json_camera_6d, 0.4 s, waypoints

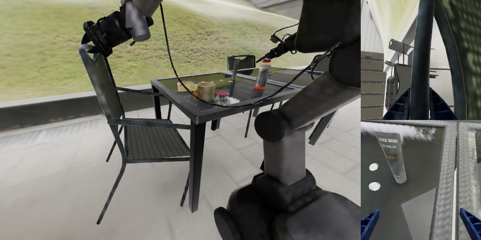R 595 -430 943, -50 20 84, 79 -29 54, 102. L -406 -310 551, -91 15 39, 38 70 61, 21. Camera 249, -2 -87 -49
{"right": {"position": [0.595, -0.430, 0.943], "rotation": [-0.350, -0.937, 0.009, 0.791, -0.290, 0.538], "gripper": 0.102}, "left": {"position": [-0.406, -0.310, 0.551], "rotation": [0.180, -0.701, 0.690, 0.379, 0.697, 0.609], "gripper": 0.021}}

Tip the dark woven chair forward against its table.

{"right": {"position": [0.595, -0.430, 0.943], "rotation": [-0.350, -0.937, 0.009, 0.791, -0.290, 0.538], "gripper": 0.102}, "left": {"position": [-0.420, -0.324, 0.539], "rotation": [0.187, -0.698, 0.692, 0.362, 0.703, 0.611], "gripper": 0.000}}
